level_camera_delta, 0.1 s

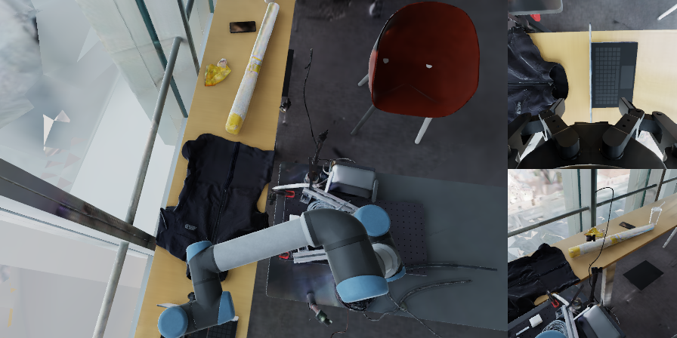R -205 1217 -88, 1 100 -2, -17 -1 -99, 85. Camera 1513, 0 94 34, 100 0 0

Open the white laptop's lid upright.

R499496501500500501499
